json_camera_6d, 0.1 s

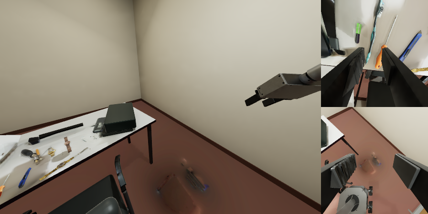R 440 -20 465, -4 40 92, 100 4 2, 72. L -884 379 498, -1 88 47, 58 -38 72, 31. Base. Camera 648, 0 -90 -44
{"right": {"position": [0.440, -0.020, 0.465], "rotation": [0.023, -0.918, 0.396, 0.999, 0.035, 0.024], "gripper": 0.072}, "left": {"position": [-0.884, 0.379, 0.498], "rotation": [-0.813, -0.282, 0.509, 0.582, -0.380, 0.719], "gripper": 0.031}, "base": [0.000, 0.000, 0.000]}

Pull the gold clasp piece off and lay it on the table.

{"right": {"position": [0.440, -0.020, 0.465], "rotation": [0.022, -0.918, 0.396, 0.999, 0.034, 0.024], "gripper": 0.071}, "left": {"position": [-0.867, 0.375, 0.501], "rotation": [-0.870, -0.225, 0.439, 0.493, -0.404, 0.770], "gripper": 0.031}, "base": [0.000, 0.000, 0.000]}
